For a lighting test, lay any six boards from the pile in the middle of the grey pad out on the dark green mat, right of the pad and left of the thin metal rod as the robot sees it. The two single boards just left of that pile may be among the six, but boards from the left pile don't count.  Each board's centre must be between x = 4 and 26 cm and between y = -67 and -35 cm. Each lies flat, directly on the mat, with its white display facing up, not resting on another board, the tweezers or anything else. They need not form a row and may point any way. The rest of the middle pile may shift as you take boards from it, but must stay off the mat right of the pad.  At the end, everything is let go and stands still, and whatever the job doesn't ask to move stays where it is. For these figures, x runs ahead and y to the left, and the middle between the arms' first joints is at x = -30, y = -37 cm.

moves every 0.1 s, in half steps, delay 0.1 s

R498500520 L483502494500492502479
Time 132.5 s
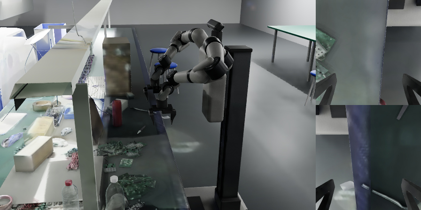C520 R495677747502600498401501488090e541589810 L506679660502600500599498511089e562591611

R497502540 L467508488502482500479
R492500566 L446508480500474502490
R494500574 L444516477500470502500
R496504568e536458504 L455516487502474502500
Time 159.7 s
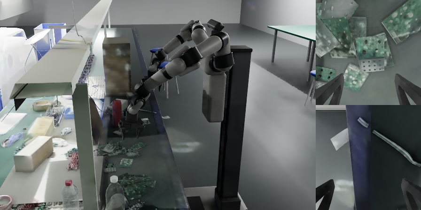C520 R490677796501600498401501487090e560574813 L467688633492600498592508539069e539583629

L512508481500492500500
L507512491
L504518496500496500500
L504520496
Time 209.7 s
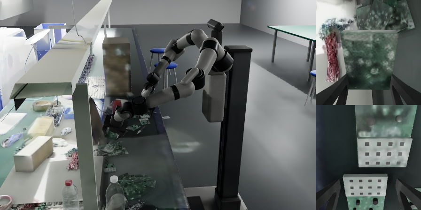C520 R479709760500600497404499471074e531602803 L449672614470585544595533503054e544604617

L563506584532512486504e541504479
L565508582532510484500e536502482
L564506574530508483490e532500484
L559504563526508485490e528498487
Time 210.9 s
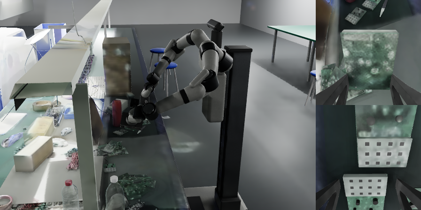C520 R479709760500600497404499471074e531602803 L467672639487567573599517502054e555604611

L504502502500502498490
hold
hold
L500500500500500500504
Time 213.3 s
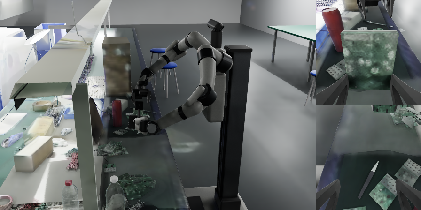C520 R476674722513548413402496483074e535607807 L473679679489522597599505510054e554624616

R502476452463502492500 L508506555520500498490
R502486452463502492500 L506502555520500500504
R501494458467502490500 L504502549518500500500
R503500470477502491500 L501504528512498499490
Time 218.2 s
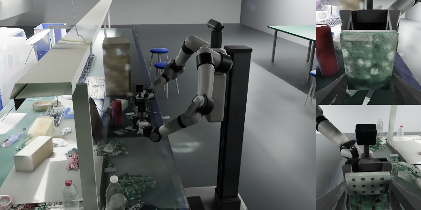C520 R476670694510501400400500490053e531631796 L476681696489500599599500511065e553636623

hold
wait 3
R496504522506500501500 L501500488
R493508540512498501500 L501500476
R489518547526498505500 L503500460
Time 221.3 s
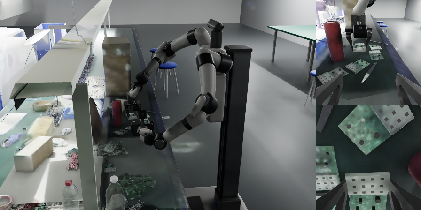C520 R460703737499600499404498472053e517604787 L478681674489500599599500511072e557634619

R502520500
R500514498
R500512496
R500512496
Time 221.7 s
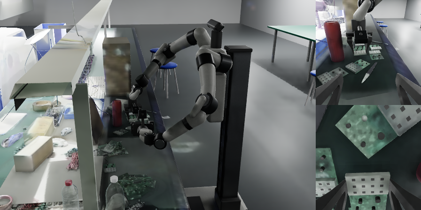C520 R461706738499600499404499472053e517606787 L478681674489500599599500511072e557634619

R500512496
R498510496
R498508496
R498508496
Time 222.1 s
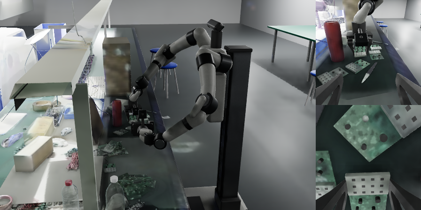C520 R461708738499600499404499472053e517608786 L478681674489500599599500511072e557634619

R498506496500500500522
R498502496500500500522
R498500496500500502514
hold
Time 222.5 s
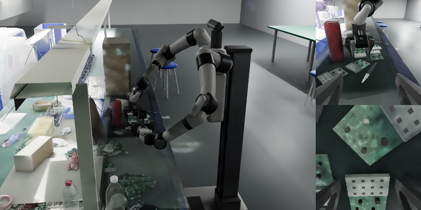C520 R461709738499600499404499472074e517608786 L478681674489500599599500511072e557634619

hold
hold
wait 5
R498476500
R500452500
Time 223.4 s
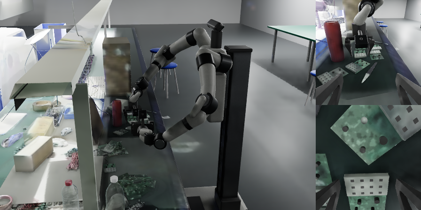C520 R461709737499600499404499472074e517606786 L478681674489500599599500511072e557634619

R498418502
R495396507
R495402507
R497416506
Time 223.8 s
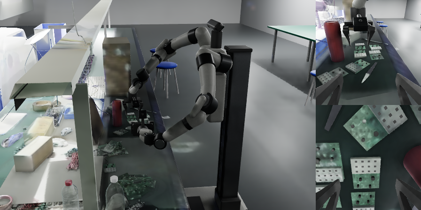C520 R460690737498600499404497471074e519598789 L478681674489500599599500511072e557634619

R502454504
R502486502
R504502502
R506502501
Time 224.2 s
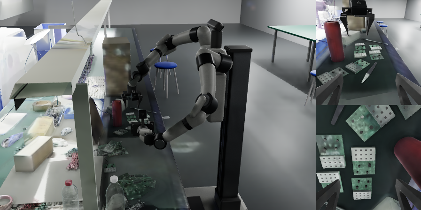C520 R460685737497600500404497472074e520593790 L478681674489500599599500511072e557634619

R506502501
R506502501
hold
hold
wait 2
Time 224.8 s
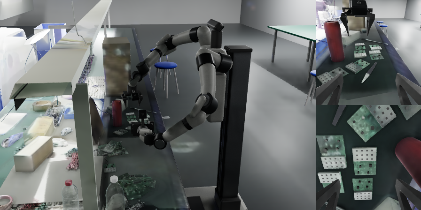C520 R460685737498600499404498472074e520593790 L478681674489500599599500511072e557634619

hold
hold
hold
hold
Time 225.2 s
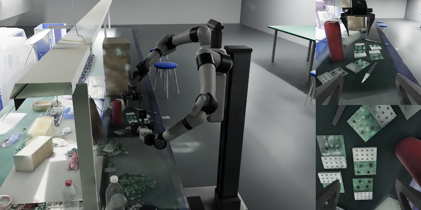C520 R460685737498600499404498472074e520593790 L478681674489500599599500511072e557634619

hold
hold
hold
hold
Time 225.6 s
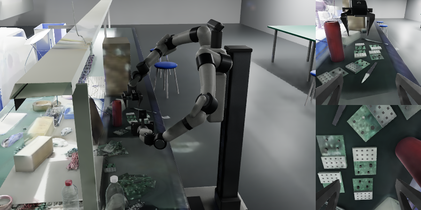C520 R460685737498600499404498472074e520593790 L478681674489500599599500511072e557634619

done
